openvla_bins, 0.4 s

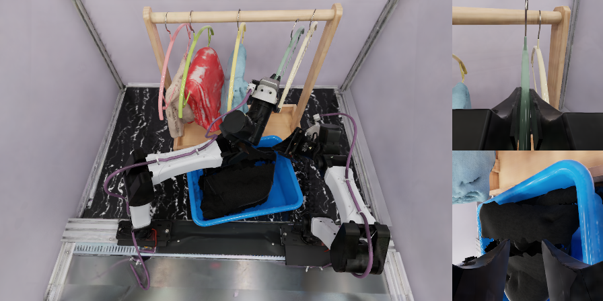R 194 -6 905, -59 -30 75, 66 37 66, 40. L 136 -198 679, 38 -93 3, 90 36 -23, 11. Camera 972, -1 -50 -87

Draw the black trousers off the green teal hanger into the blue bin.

166 112 75 156 174 129 115 129 123 130 127 128 127 0
